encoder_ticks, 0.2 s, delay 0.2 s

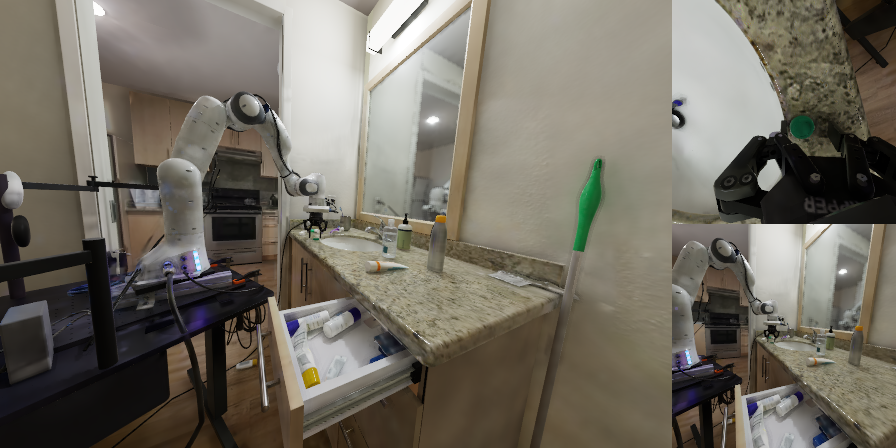R joints -19 21 7 -122 -2 143 -48, 120 561 19, -1 0 -100, -81 -59 1, 55. Camera 829 -219 232, -58 80 -13, 80 59 5
1833,2292,2124,659,2022,3676,1498,55

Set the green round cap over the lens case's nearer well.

1840,2306,2118,667,2013,3689,1504,56
